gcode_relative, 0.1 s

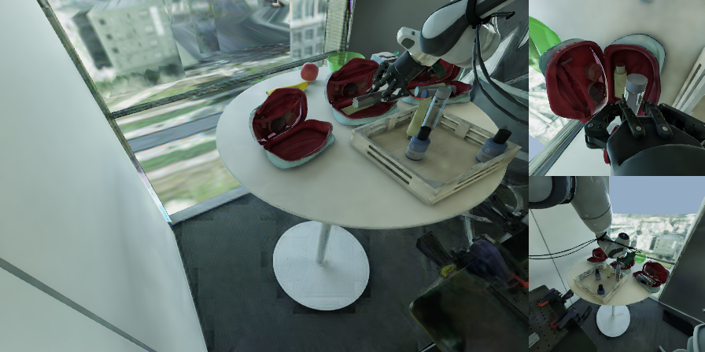R 712 -82 66, 43 31 -85, -90 8 -42, 34. Camera 146 562 500, 67 -26 -70, -43 -90 -8

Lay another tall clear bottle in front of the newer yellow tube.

G91 G1 X3.2 Y-0.5 Z-7.0 A0.0 B0.0 C0.0 S0.0
